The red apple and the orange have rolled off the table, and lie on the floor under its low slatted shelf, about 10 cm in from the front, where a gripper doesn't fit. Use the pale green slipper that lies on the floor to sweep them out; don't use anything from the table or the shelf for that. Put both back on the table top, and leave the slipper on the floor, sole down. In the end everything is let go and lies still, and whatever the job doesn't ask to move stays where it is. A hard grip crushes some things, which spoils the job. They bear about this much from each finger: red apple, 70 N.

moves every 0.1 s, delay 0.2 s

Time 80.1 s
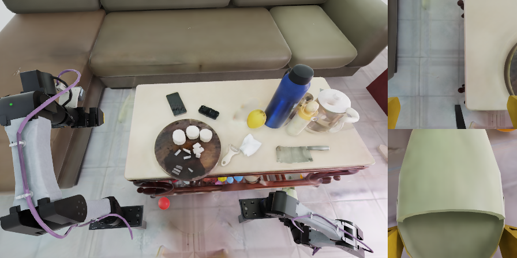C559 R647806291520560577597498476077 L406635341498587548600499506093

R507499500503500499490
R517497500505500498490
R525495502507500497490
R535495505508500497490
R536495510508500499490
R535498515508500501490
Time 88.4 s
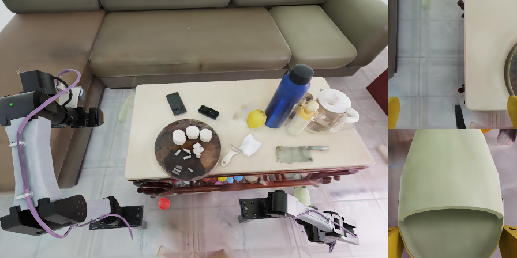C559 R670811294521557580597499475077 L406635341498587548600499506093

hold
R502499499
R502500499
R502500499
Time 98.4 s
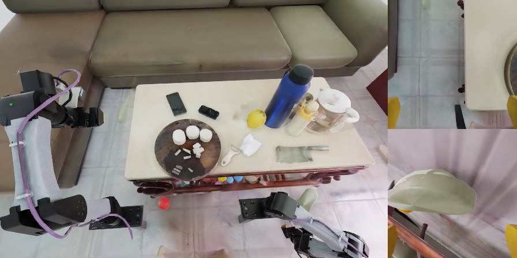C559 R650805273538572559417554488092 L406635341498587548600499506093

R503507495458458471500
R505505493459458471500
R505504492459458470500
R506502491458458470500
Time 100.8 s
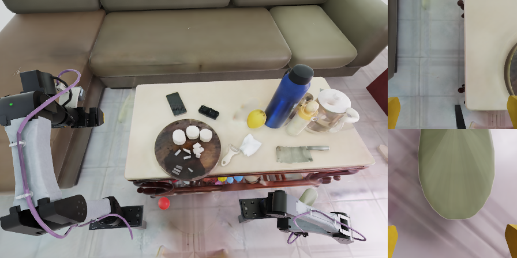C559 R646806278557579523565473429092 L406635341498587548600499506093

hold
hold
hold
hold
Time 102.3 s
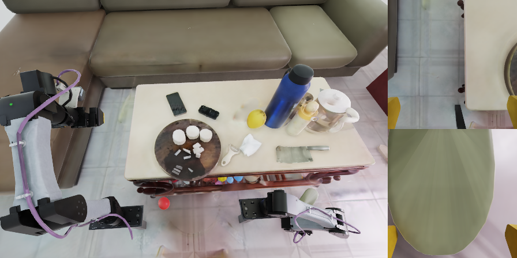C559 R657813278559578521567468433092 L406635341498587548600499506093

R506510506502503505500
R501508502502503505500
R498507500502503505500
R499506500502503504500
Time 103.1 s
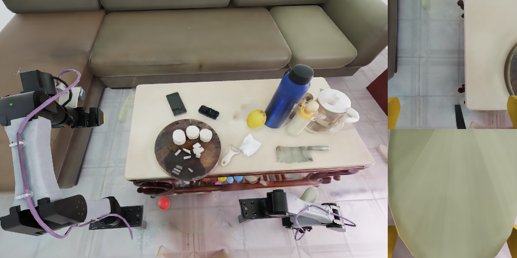C559 R658818282555581521568471432092 L406635341498587548600499506093

R499503501
hold
hold
hold
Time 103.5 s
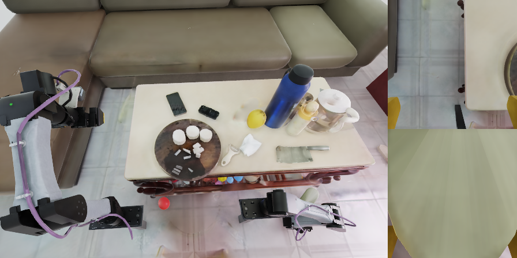C559 R657819282553582521567474431092 L406635341498587548600499506093

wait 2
R502499499
R504498498
R505498500
R507497502
R508497503
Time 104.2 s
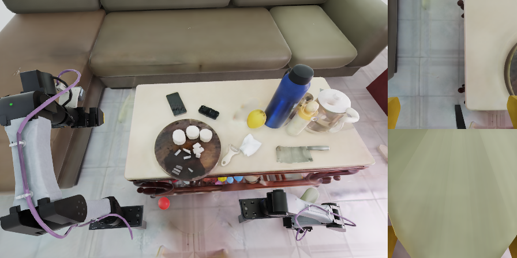C559 R657820282553582521567475430092 L406635341498587548600499506093

R510496504
R509496502
R509496500
R508495498
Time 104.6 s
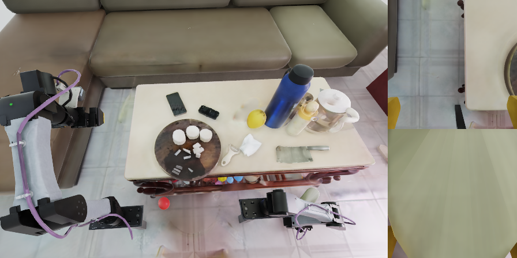C559 R657820283552583521568475430092 L406635341498587548600499506093

R509495498
R509495498
R508495498
R508495498
R508495498
R508495498
R508496498
R506496499
R503498499
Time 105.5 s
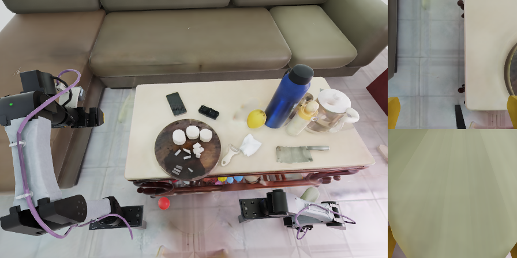C559 R658820283552583521568476430092 L406635341498587548600499506093

hold
hold
hold
R500500500500500500460
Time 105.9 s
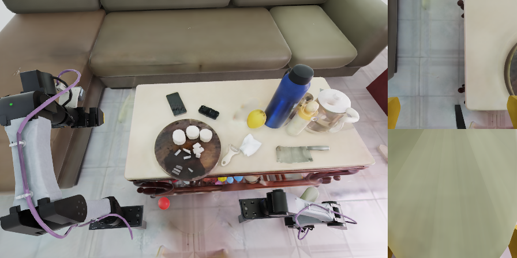C559 R660819283553582521567475430092 L406635341498587548600499506093

R500500500500500500460
R500500500500500500460
R500500500500500500460
R500500500500500500460
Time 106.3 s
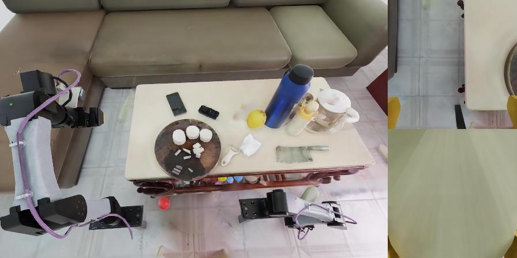C559 R660819283553582521567475430080 L406635341498587548600499506093

R501497498
R502494497500499501490
R499489493501498503490
R496485491502497506490
R496483488503495507490
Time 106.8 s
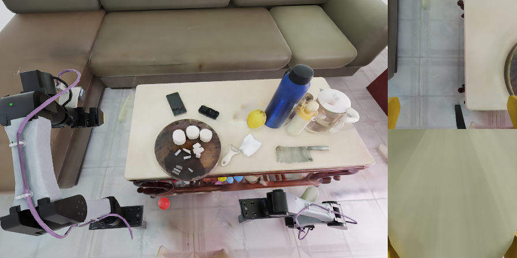C559 R660818283552583521567475430080 L406635341498587548600499506093

R497484488504493507490
R497486490505491508490
R493489493505490509490
R487492498506488511490
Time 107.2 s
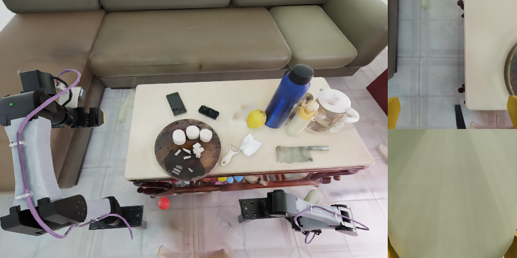C559 R661813278546586521569480431080 L406635341498587548600499506093

R480495502507488512490
R476497506508486513490
R476498509508484513490
R480497510507481511490
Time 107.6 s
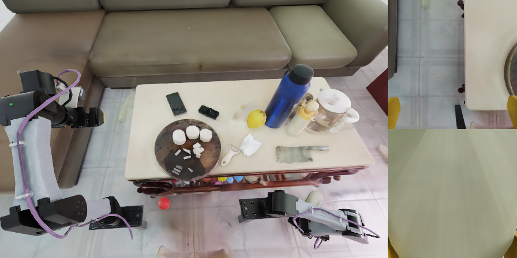C559 R661811274538589524574486435080 L406635341498587548600499506093

R488495509506479508490
R498494510506479506490
R502494512507479505490
R507495521507479504490
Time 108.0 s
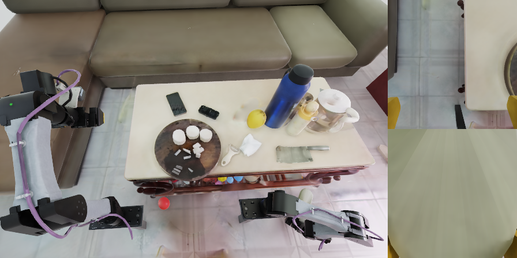C559 R655811275522593530585497447080 L406635341498587548600499506093

R508496530507478504490
R507496536507480504490
R504496537507482504490
R497497529507487504490
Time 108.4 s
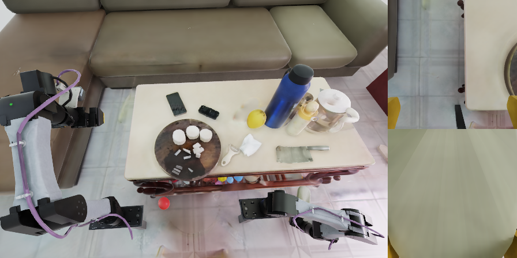C559 R660811276516593533592498461080 L406635341498587548600499506093

R492499521507491504490
R490499515507494504490
R490499512506496504490
R490499511506497503490
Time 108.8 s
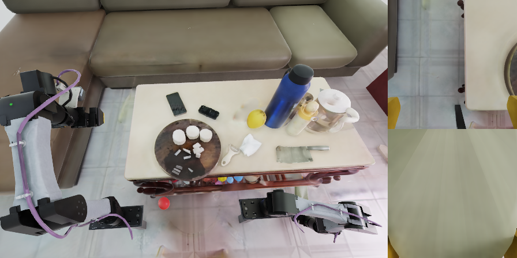C559 R664810283511593535597498474080 L406635341498587548600499506093

R490499511506497503490
R490500511506497503490
R491500511506497503490
R491500510506497503490
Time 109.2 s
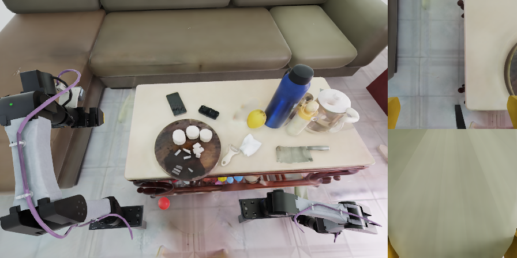C559 R664810283511593535597498474080 L406635341498587548600499506093

R493500508504498502490
R495501505503499501490
R496502502
R496502501
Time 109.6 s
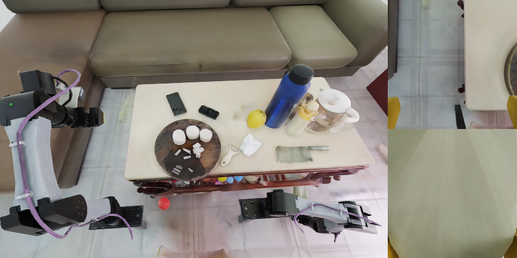C559 R663809286508592539597501476080 L406635341498587548600499506093

R497503500
R497503499
R497503499
R497503499
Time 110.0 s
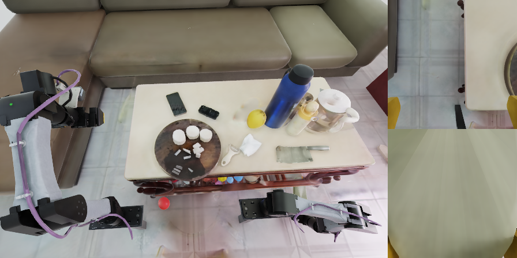C559 R663809286508591541597502477080 L406635341498587548600499506093

R497503499
R497503499
R497502499
R497502500
R498501499
R498501499
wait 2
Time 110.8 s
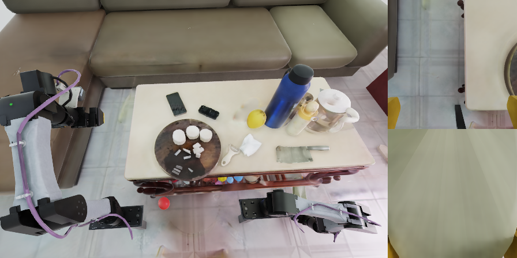C559 R662810286508591541597502477080 L406635341498587548600499506093

R498500502
R497500504501501500490
R495500510502503499490
R492500517504504499490
R491499526506506498490
R494498533507508496490
R500497536507510495490
R508496536506512493490
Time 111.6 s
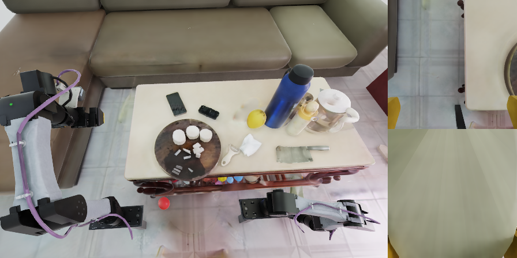C559 R657810291507590543597505475080 L406635341498587548600499506093

R513495535505513493490
R516495533504513492490
R518494530504513493490
R517495526503514494490
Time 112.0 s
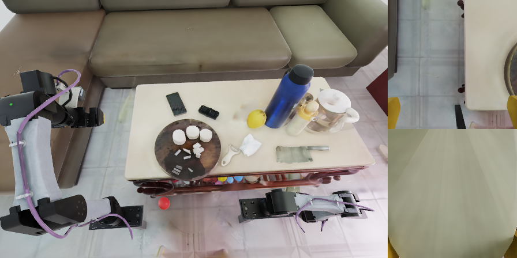C559 R654810301510588545595505468080 L406635341498587548600499506093

R519495521502515495490
R523495517501515495490
R527495510500515495490
R528495505499515495490
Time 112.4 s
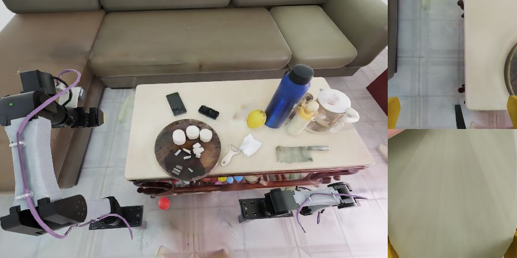C559 R656810310515587547591506459080 L406635341498587548600499506093

R529496501499515494490
R532495500499514493490
R532495500499512492490
R530494500499510492490
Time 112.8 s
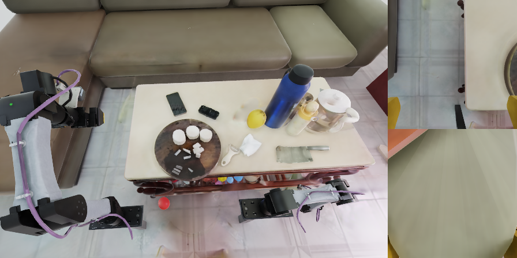C559 R657810312518588544586508449080 L406635341498587548600499506093

R526494500499507492490
R523495500498505492490
R523495499498504492490
R522495499498504491490
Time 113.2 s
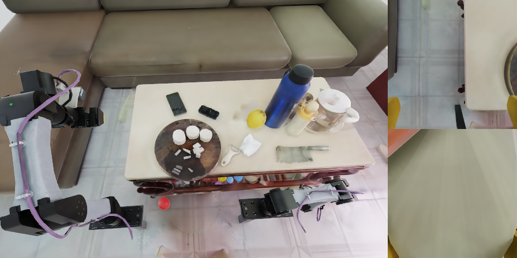C559 R659810312520588543583509444080 L406635341498587548600499506093

R522495499498504492490
R521495499498504492490
R520495499498504492490
R517495498499503493490
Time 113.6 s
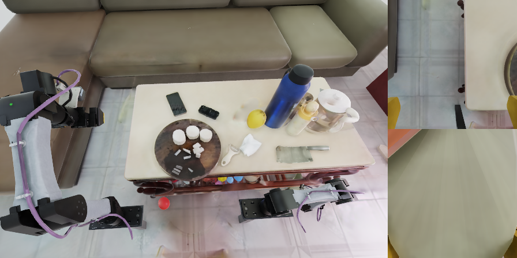C559 R660810313521588543582508444080 L406635341498587548600499506093

R513496498499502495490
R510496498500502496490
R509497499500502497490
R509497499500501497490
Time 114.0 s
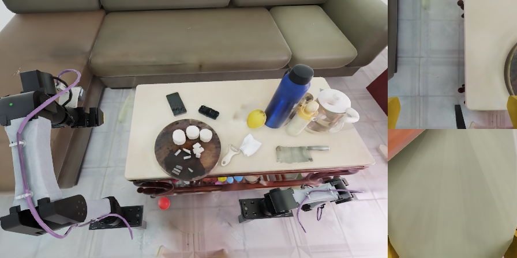C559 R663810313525587542582504442080 L406635341498587548600499506093

R508496500500501497490
R507496500
R507497500
R506497500
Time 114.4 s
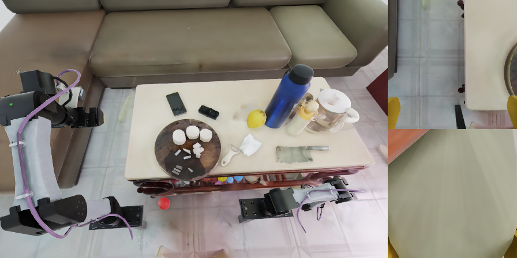C559 R663810313526587542581504442080 L406635341498587548600499506093

R506497500
R506497500
R506497500
R506497500
R505497500
R505497500
R505497500
R505497499
R505497499
R505498500
R504498499
R504498499
R504498499
R504498499
R504498499
R503498499
R503498499
R503499499
R503499499
R503499499
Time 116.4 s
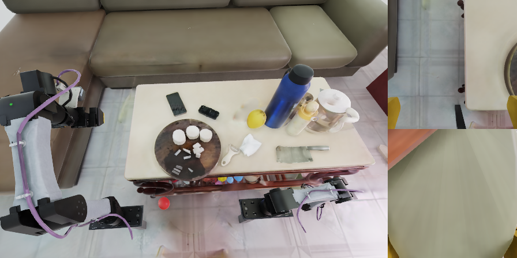C559 R663810313526587542582503442080 L406635341498587548600499506093

R503499499
R503499499
R502499499
R503499499
R501500499499500500490
R500501499498500501490
R499502499497500502490
R498503499496500503490
R494503499495500503490
R490503499495500503490
R485503498495500503490
R479503497496500504490
R473504497496500505490
R467504497497500506490
R462505498497499507490
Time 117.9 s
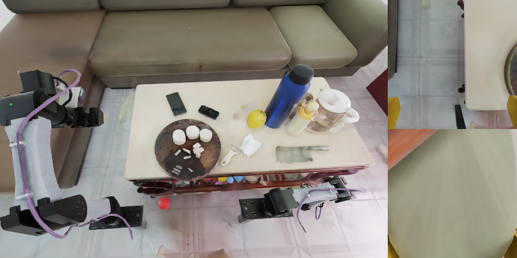C559 R663810313529587540581500442080 L406635341498587548600499506093

R458506498497498508490
R455508498497496509490
R451509499498495510490
R446510498498495511490
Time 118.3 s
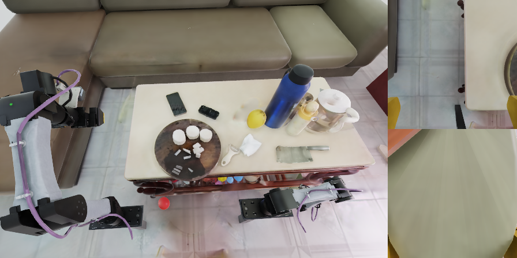C559 R660809311533586538579496439080 L406635341498587548600499506093

R441511497499494512490
R438511497500494511490
R434511498501493511490
R430512500502492511490
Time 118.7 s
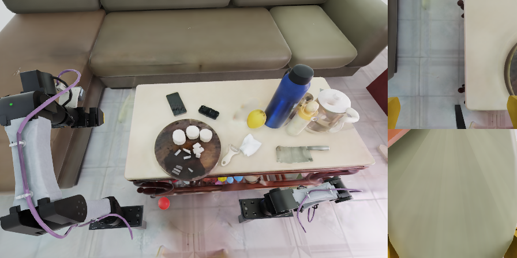C559 R658807309537586536577493437080 L406635341498587548600499506093

R425514502503491511490
R420516504503490512490
R417516506504490513490
R424515508504489514490
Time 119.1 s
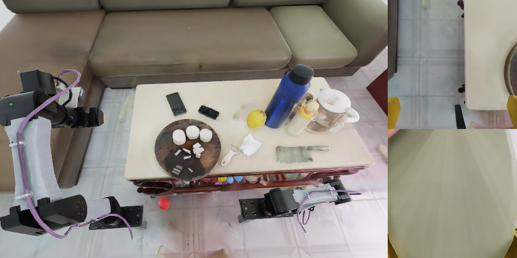C559 R653805306541584535575490435079 L406635341498587548600499506093

R432514509504489514490
R439514510503489514490
R441514510503489515490
R441515510503489516490
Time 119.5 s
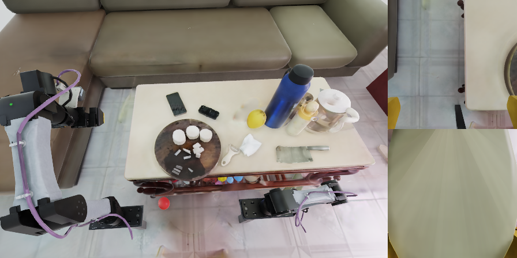C559 R646806304543583535575489435079 L406635341498587548600499506093

R441516510503489517490
R441516510503489517490
R441516510503489517490
R444515509503490516490
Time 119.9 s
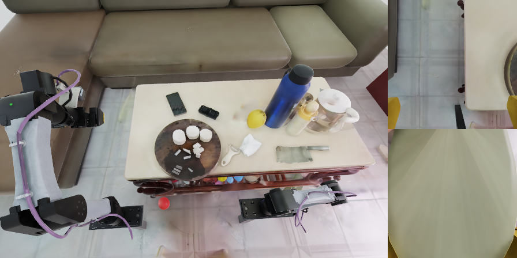C559 R646805304544583535575488434079 L406635341498587548600499506093

R455513507502491514490
R471509506501493510490
R482506504500495508490
R487505501499498506490
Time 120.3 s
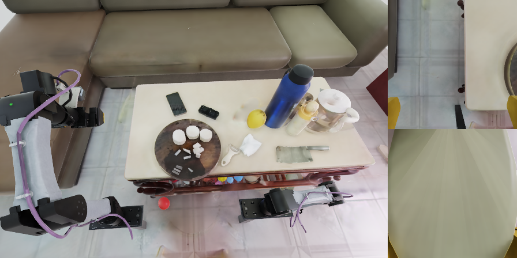C559 R635808305535585540579496439079 L406635341498587548600499506093

R490505499499499506490
R494503498499500504490
R496502498
hold
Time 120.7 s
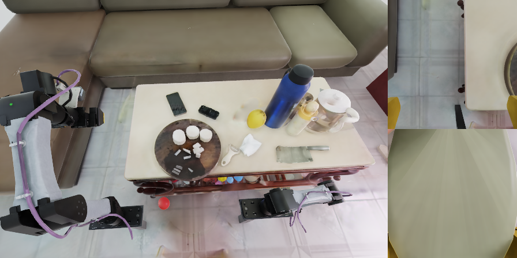C559 R632809306529586541581500442079 L406635341498587548600499506093

R502499499
R503499499
R503499499
R503499500
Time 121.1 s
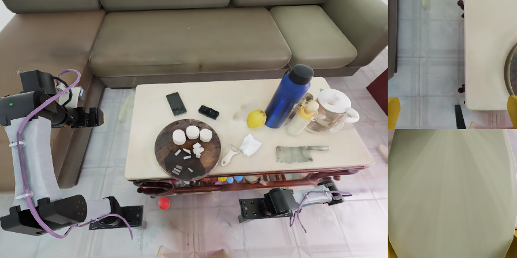C559 R630809306527587541581502442079 L406635341498587548600499506093

R503499500
R503499500
R503499499
R503499499
R503499500
R502499500
R503500500501501499490
R504500500502502498490
R505501501506502496490
R507503503510503493490
R518506504514504488490
R525508507517505485490
R538506510515505485490
R549502513514506485490
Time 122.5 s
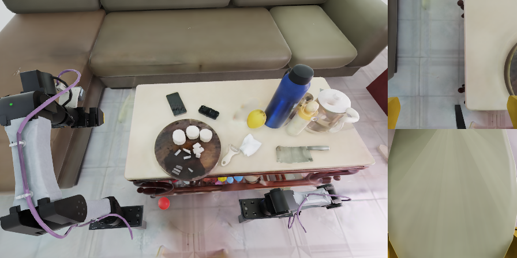C559 R633811306533583546579502439079 L406635341498587548600499506093

R554499516511506488490
R552499517510506490490
R540500516508504495490
R530502515505503498490
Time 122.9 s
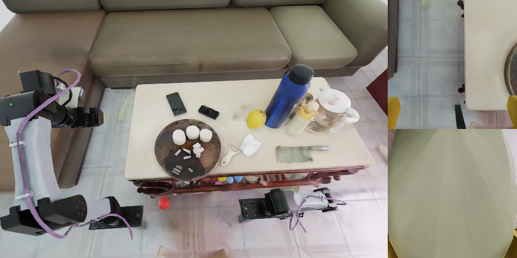C559 R649813309546572552575499434079 L406635341498587548600499506093

R523503511503503500490
R523503509502503500490
R521502505501503500490
R521501502501504499490
